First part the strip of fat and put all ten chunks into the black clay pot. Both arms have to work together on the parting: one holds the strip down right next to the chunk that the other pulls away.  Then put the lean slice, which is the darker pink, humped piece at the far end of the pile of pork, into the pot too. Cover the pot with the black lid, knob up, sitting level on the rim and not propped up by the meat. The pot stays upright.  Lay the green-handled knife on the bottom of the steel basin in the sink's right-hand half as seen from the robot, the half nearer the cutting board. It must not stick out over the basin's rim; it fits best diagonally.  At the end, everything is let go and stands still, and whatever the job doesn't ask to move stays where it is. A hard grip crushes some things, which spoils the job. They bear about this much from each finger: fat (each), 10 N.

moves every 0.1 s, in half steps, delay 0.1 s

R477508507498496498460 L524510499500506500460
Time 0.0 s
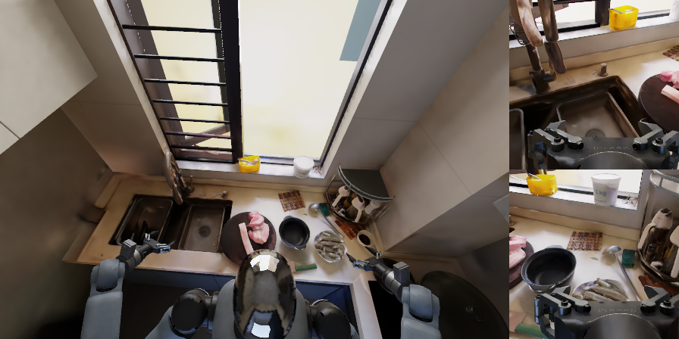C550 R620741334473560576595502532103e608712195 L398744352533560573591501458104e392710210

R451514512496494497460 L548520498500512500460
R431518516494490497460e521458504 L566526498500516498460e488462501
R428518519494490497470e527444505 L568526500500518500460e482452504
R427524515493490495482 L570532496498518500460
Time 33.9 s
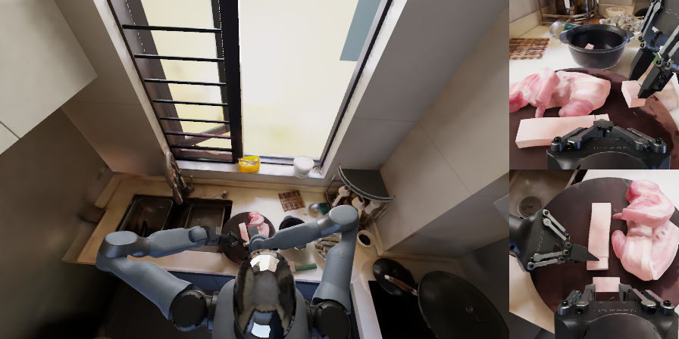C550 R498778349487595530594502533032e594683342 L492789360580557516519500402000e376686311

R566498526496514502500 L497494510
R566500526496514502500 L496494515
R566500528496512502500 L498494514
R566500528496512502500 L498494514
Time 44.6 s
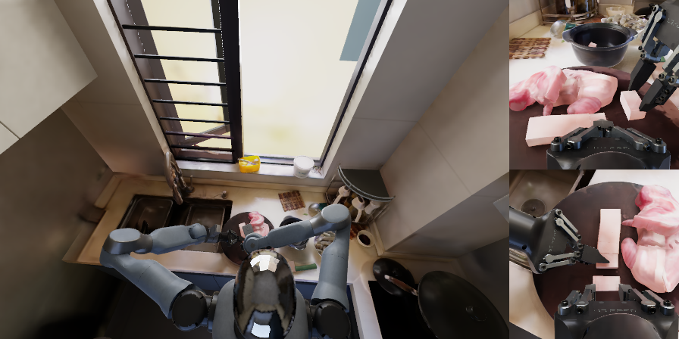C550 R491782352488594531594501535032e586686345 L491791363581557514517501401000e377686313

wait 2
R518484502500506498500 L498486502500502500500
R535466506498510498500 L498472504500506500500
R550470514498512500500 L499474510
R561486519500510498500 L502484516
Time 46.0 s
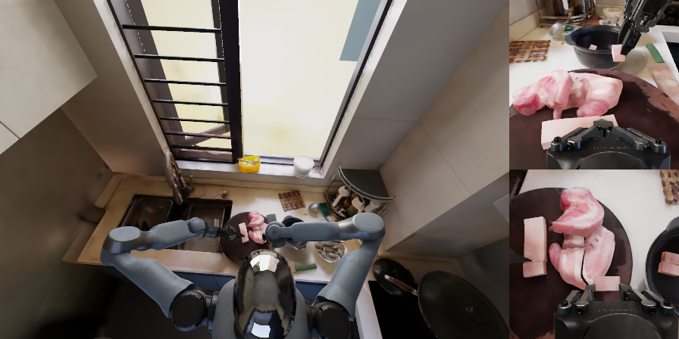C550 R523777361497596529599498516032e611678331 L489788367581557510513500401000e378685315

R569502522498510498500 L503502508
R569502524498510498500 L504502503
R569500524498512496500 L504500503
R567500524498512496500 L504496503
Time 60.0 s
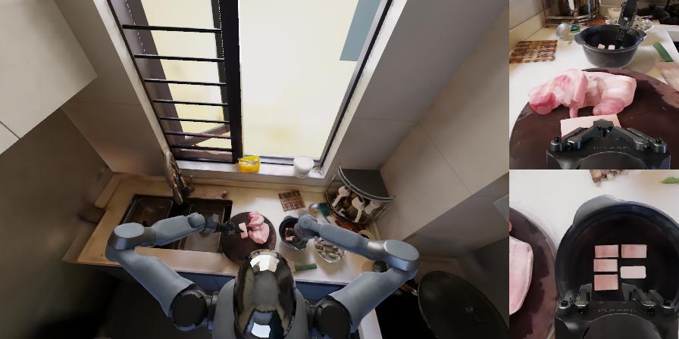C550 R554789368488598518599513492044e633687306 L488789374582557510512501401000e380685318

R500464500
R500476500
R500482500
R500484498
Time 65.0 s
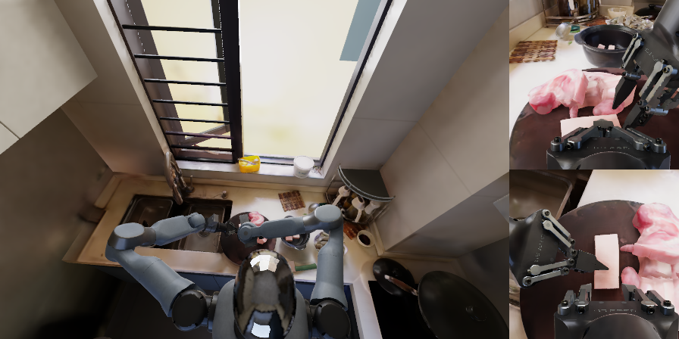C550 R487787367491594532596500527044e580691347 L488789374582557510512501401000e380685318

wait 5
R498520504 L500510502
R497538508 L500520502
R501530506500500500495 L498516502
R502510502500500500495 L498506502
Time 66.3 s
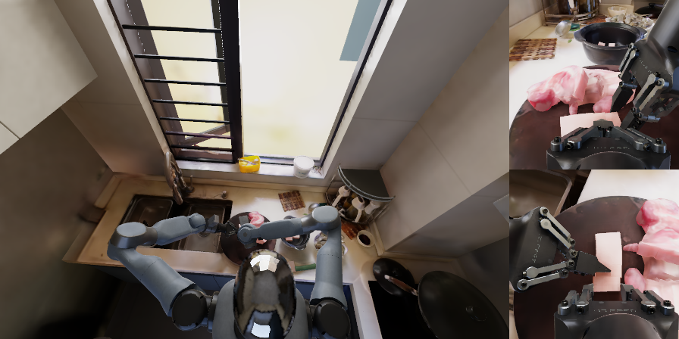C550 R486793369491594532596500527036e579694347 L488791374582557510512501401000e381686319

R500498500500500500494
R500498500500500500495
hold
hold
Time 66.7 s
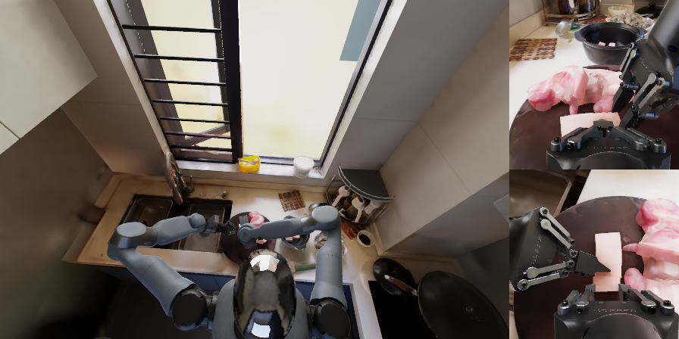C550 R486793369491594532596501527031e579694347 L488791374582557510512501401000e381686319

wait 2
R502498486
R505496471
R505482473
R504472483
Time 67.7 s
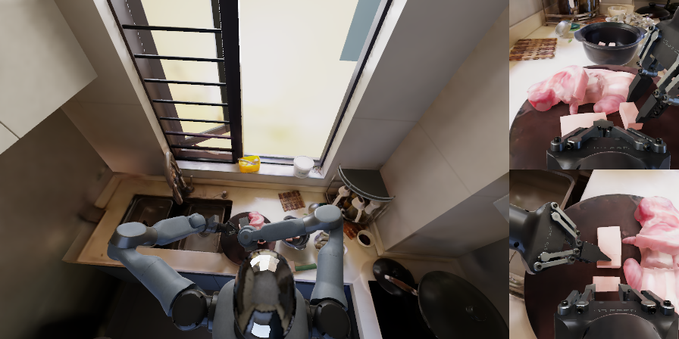C550 R487787363491594532596500527031e581691347 L488791374582557510512501401000e381686319

R500484502
R502488502
R502490500
R502490500
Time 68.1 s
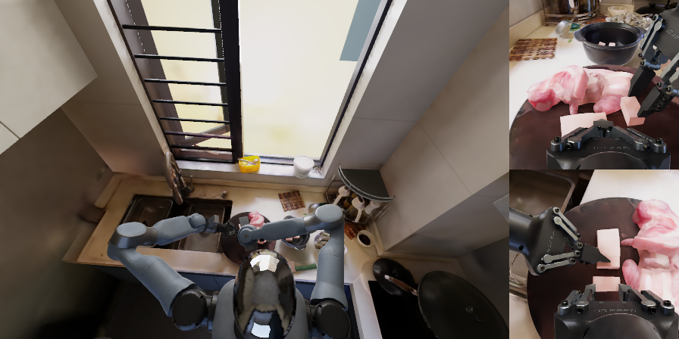C550 R487784363491594532596501527031e581690347 L488791374582557510512501401000e381686319

R500490500
R502490500
R502494500
hold
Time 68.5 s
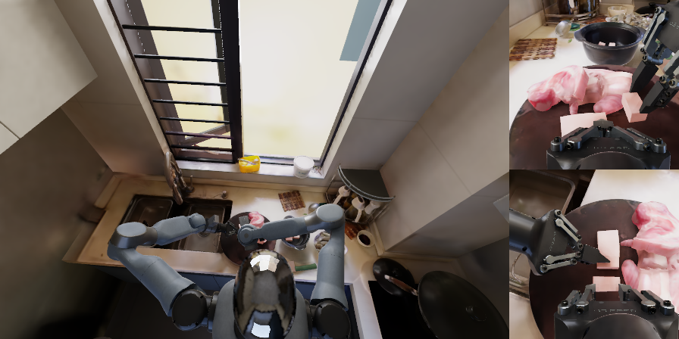C550 R487782363490594532596501527031e581689347 L488791374582557510512501401000e381686319

hold
hold
R516480500498504498500 L500488502
R530458496496508497500 L498474504
R547460502498510496500 L499474508
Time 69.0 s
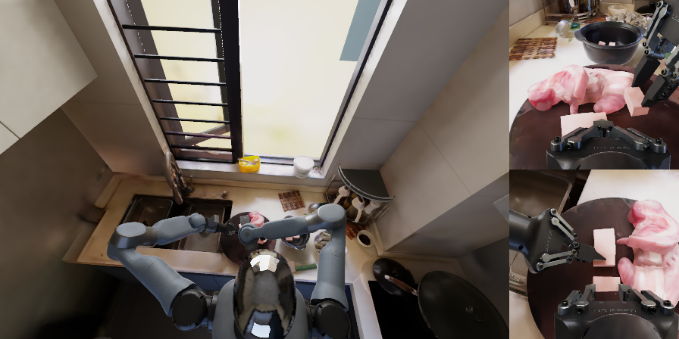C550 R490780362492595531597500525031e583687346 L488790374581557510512501401000e381686319

R559478503496508498500 L501486510
R569494502496508497500 L499496510
R567498502496508497500 L497496512
R568502498496508497500 L497498512
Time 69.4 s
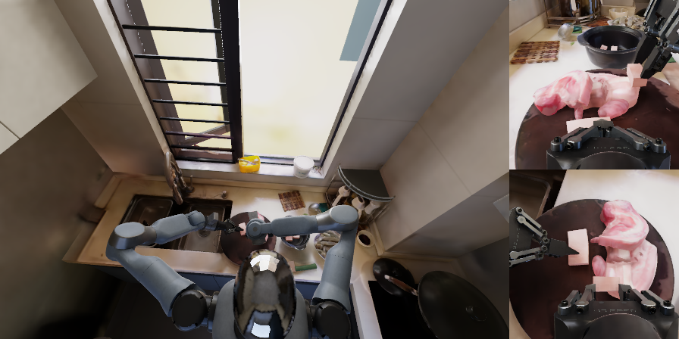C550 R501775363496596528598498519031e593683342 L488788376581557510512501401000e380685319

R571502502496510497500e549478474 L497498512
R570502500496508497500e545474472 L499500510
R569500504498508496500 L499502508
R571502502496508497500 L500506504
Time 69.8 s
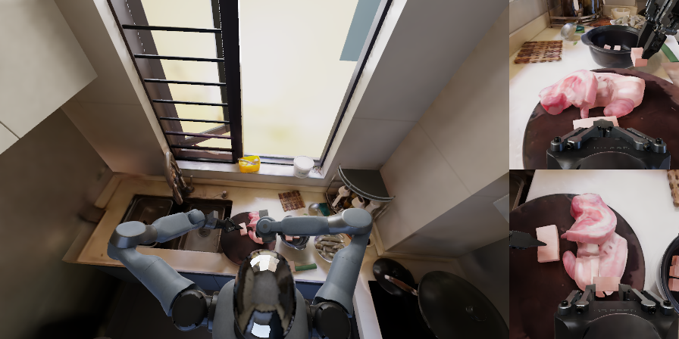C550 R515775364500597526599497513031e603680337 L487788379581557511512501401000e381685320

R568502500496508497500 L500506502
R571502502496510497500
R570502500496508497500
R571502502496508497500e538482463
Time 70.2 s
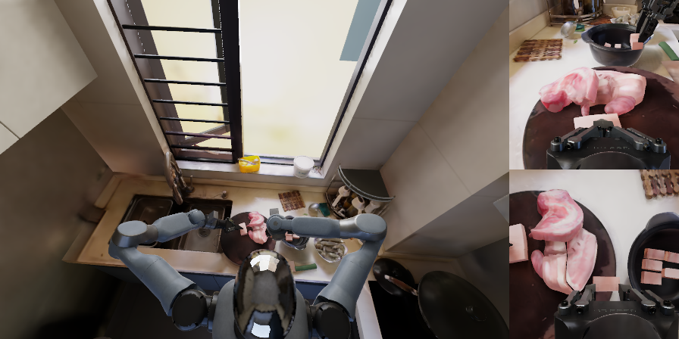C550 R529775364504597523600495507031e612679330 L487789379581557510512501401000e382686320

R571502502496510497500e534478464
R571500502496510497500
R569500502496508497500
R569502502496508497500
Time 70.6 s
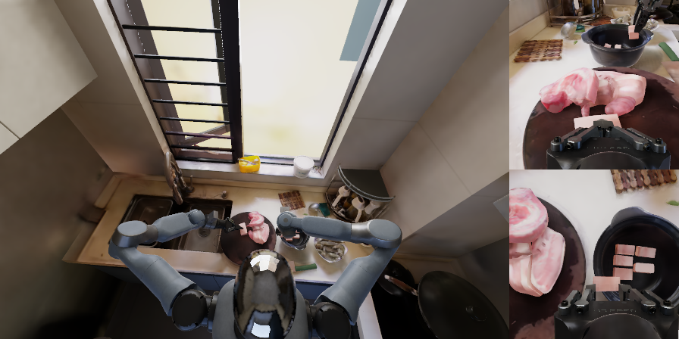C550 R543775364507598519600492501031e620676322 L487789379581557510512501401000e382686320

R571502502496510497500
R571512504495512495500
R567520504495512495500e517490476
R553540504498508496500e510498485
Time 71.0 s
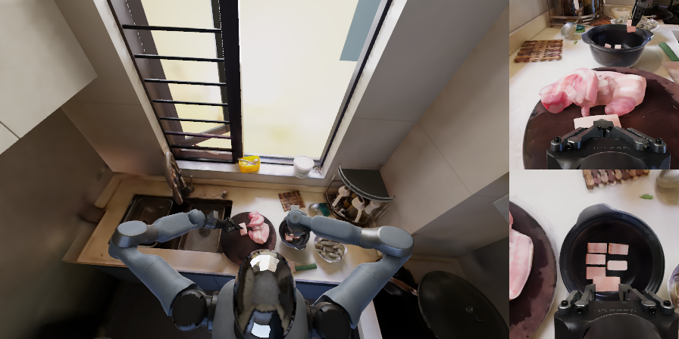C550 R557777365511598515599489495031e626676315 L487789379581557510512501401000e382686320

R541552507
R524568501
R514572500
R506570499
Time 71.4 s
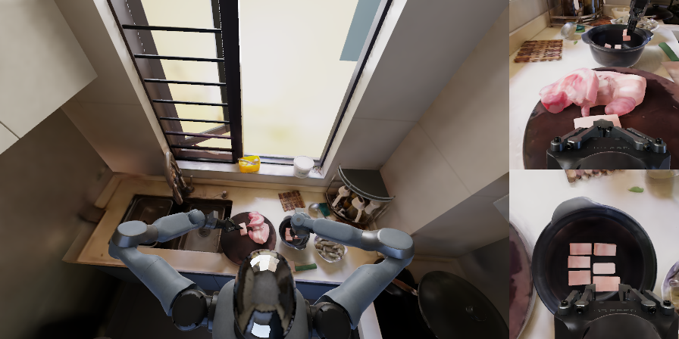C550 R564787366513598515599488493031e627678314 L487789379581557510512501401000e382686320

R504566502
R502542500498500500513
R502518500498500500513
R498482502500500500510
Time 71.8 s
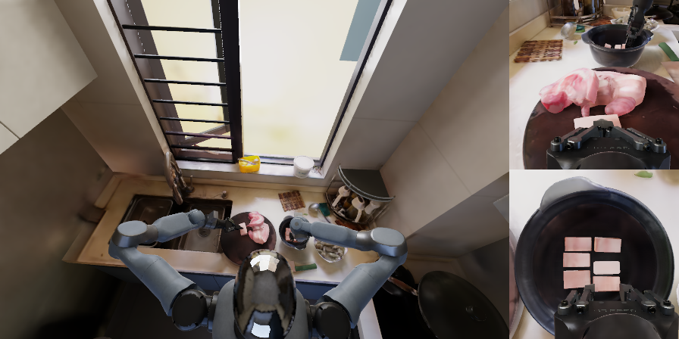C550 R564797366513598514599488492037e626683316 L487789379581557510512501401000e382686320

R498460500
R496444500
R496448500
R496456500
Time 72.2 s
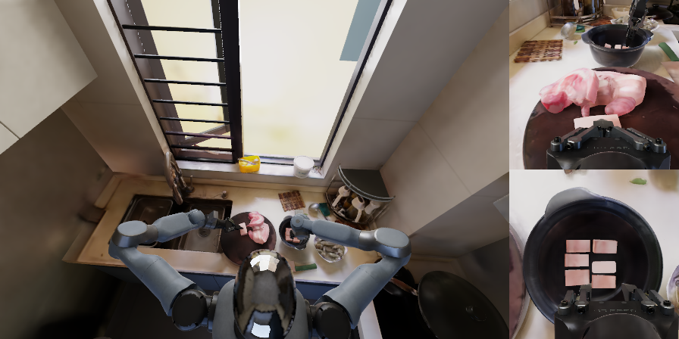C550 R564790365513598513599488492044e627680315 L487789379582557510512501401000e382686320

R498464500
R500476500
R498482500
R500484498
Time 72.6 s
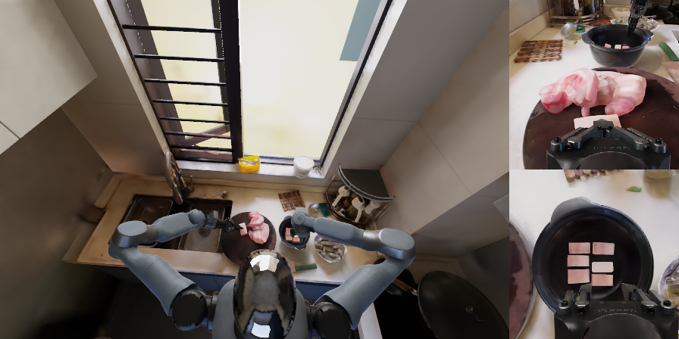C550 R564783365513598514599488492044e628677313 L487789379582557510512501401000e382686320

R498484500
R500486500
R500488500
R500488500
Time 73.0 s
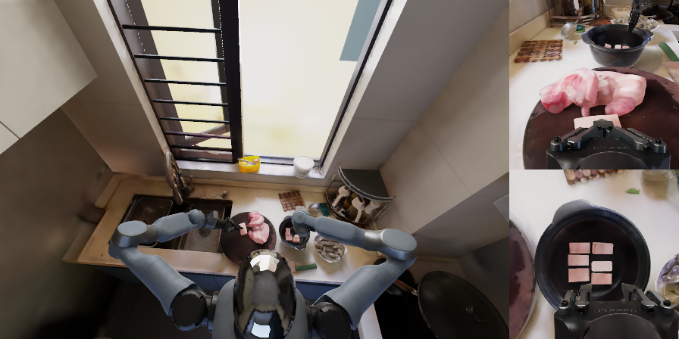C550 R564780365513598514599488492044e628675312 L487789379582557510512501401000e382686320

R498490500
R498490500e496480500
R500492500e494480501
hold
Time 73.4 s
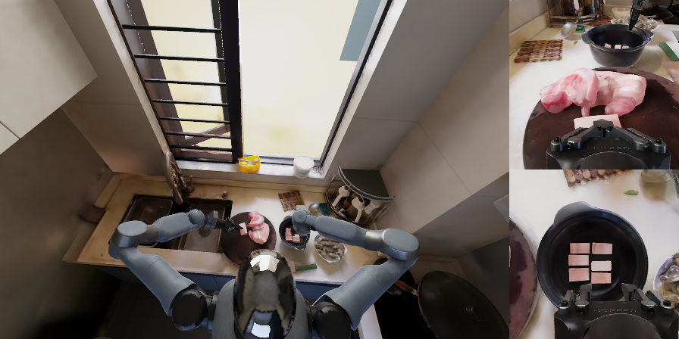C550 R564778365512598514599489492044e628674312 L487789379582557510512501401000e382686320

hold
hold
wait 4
R474500503502496502500
R448500506504494502500
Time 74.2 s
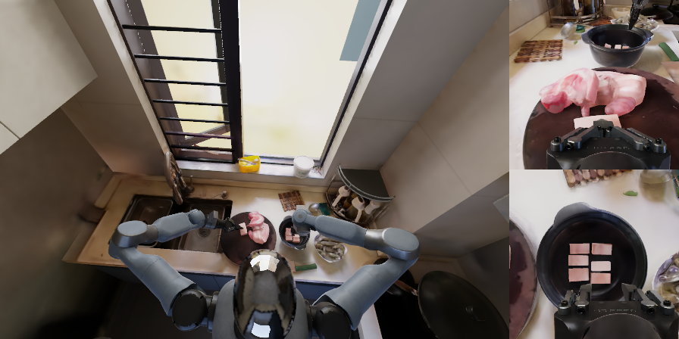C550 R563778365512598514599489493044e627672313 L487789379582557510512501401000e382686320

R432498506504492503500
R430498506504490503500
R428498507504492503500
R426498507504492503500
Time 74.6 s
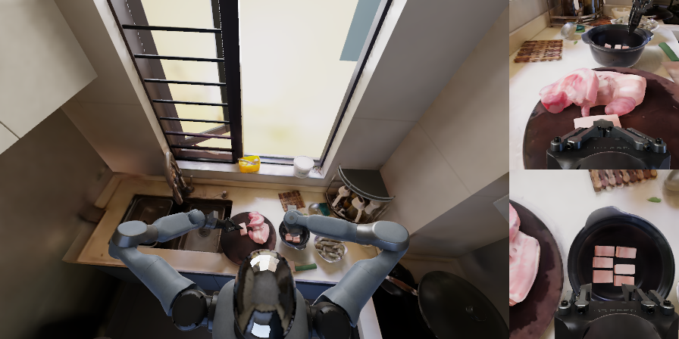C550 R550778366510598518600491498044e621672320 L487789379582557510512501401000e382686320

R429498509504492503500
R429498511504492503500
R429498509504492503500
R429498509504492503500e462520535
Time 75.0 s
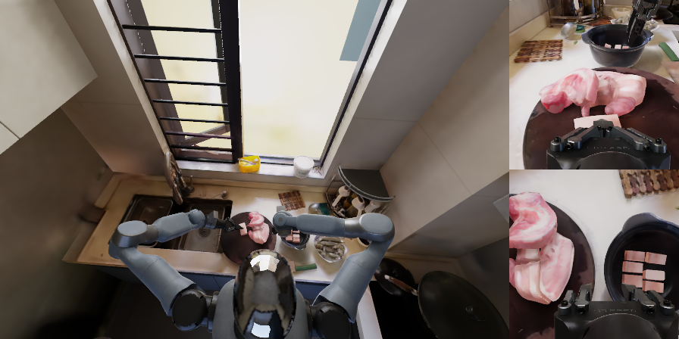C550 R536777368506597521600493503044e612672328 L487789379582557510512501401000e382686320

R429500509505492505500e464526533
R429500511505492505500
R429498511504492503500
R429498513506492503500
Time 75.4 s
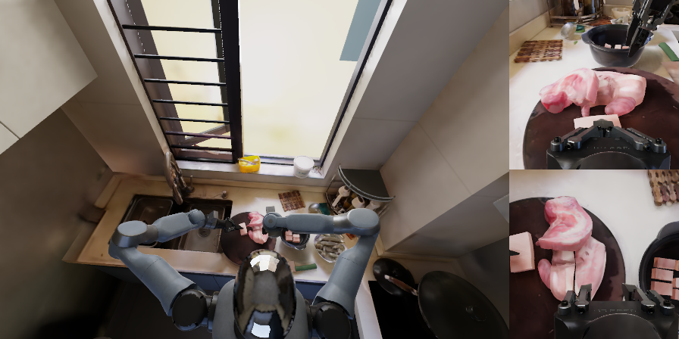C550 R521777369502597524599496509044e604675335 L487789379582557510512501401000e382686320

R429498513506492503500
R429498511505492505500e459528525
R427498511505490505500e458532523
R429500509504492503500
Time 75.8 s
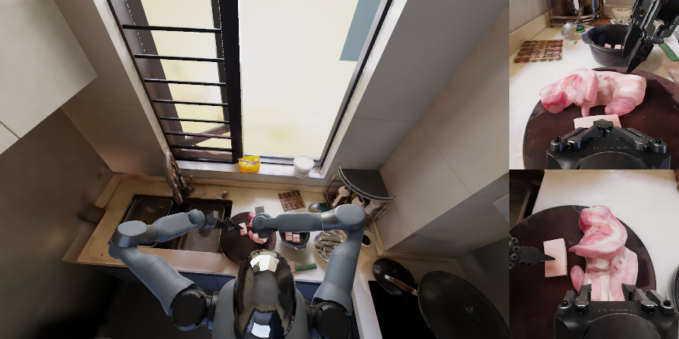C550 R507777370498596528599498515044e594678341 L487789379582557510512501401000e382686320

R429500509506492503500
R431500512506492503500
R459502509502496504500e477528511
R469512508502496502500e485536508
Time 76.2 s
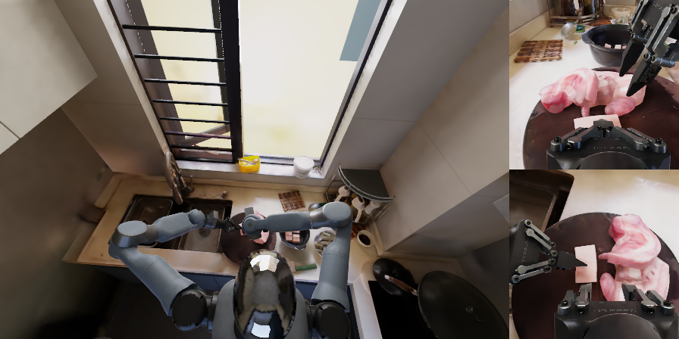C550 R493777371494595531598500521044e585681345 L487789379582557510512501401000e382686320

R470524506502496502500
R468524504
R482516504
R491516505
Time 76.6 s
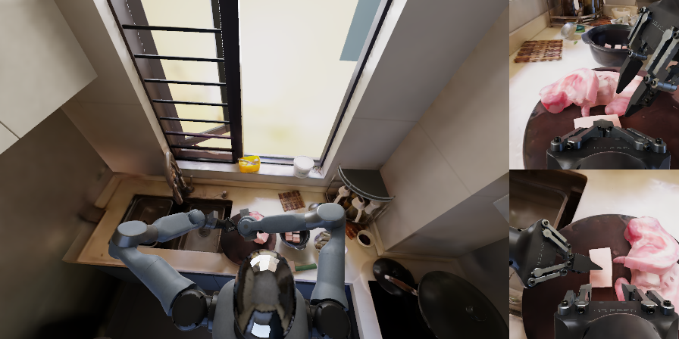C550 R487781372492594532597500523044e581687347 L487789379582557510512501401000e382686320

R495520505e498526500
R496520502e500528500
R498516500
R497510504
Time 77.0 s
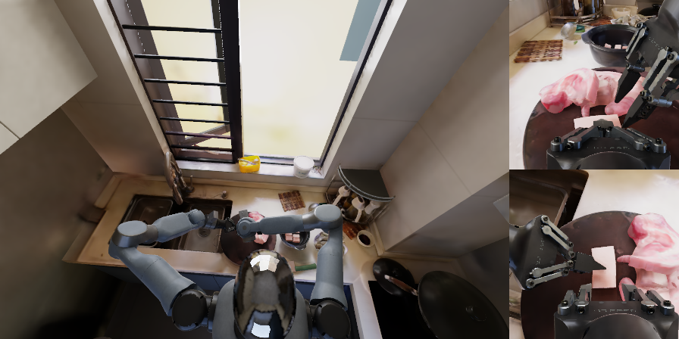C550 R486785372492594532597500523044e580691347 L487789379582557510512501401000e382686320

R496510502
R498512502
R498512502
R498510504
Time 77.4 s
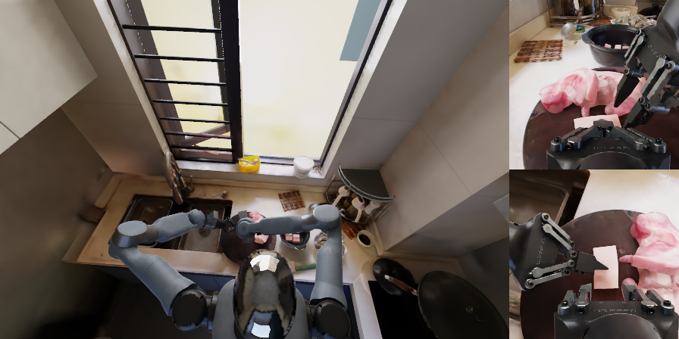C550 R486787372492594532597500523044e579692347 L487789379582557510512501401000e382686320

R498506502
hold
hold
hold
